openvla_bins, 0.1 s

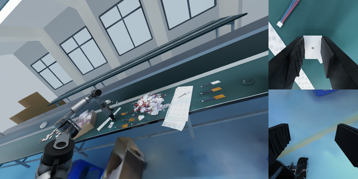R 763 606 198, 53 60 59, 77 -7 -63, 72. L -202 263 864, 43 79 43, 37 27 -89, 26. Base. Head 41 34. Camera 516, -43 -80 -42

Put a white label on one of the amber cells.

128 128 128 128 128 128 255 132 127 124 130 133 130 88 128 128 128 128 128
